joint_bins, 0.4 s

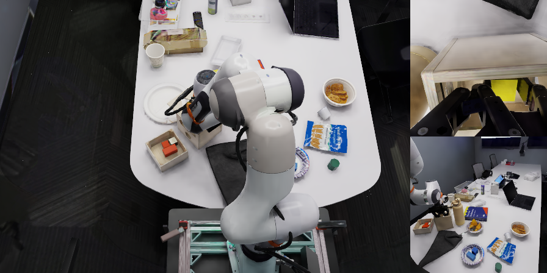R joints 10 30 7 -133 -12 165 -11, 493 167 100, 3 1 -100, -61 80 -1, 37. Camera -234 173 1378, 46 -1 -89, 0 -100 1

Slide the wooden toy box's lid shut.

126 119 131 123 130 123 127 106
